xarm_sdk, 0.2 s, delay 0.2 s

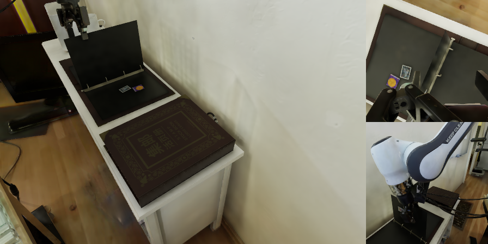R 505 267 207, -17 -24 -96, -20 96 -20, 76. Camera 182 -589 570, 50 52 -69, 70 -72 -3
arm.set_servo_cartesian([505.4, 267.0, 207.3, -168.2, -12.0, -170.7])
arm.set_gripper_position(734)

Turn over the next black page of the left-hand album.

arm.set_servo_cartesian([537.2, 316.7, 189.5, -156.6, -6.9, -181.8])
arm.set_gripper_position(728)
